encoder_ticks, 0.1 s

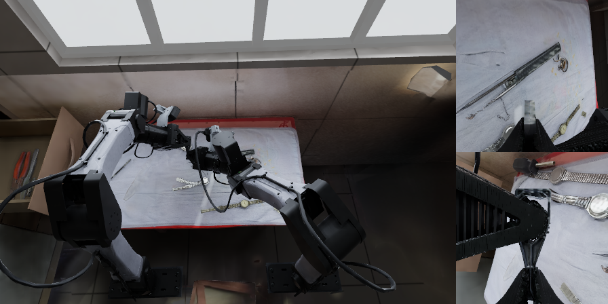R joints 35 100 51 20 -23 47, 352 95 122, 44 78 -45, 25 -59 -77, 7. L joints -1 108 83 -51 44 3, 393 106 131, 15 -70 -70, -23 -71 66, 6. Camera 7 -25 821, 45 0 -89, -3 -100 -2
2451,3189,2633,2277,1785,2588,7,2041,3281,2994,1467,2551,2080,6

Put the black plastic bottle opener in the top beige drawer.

2450,3188,2632,2282,1786,2588,6,2040,3279,2994,1467,2550,2079,0
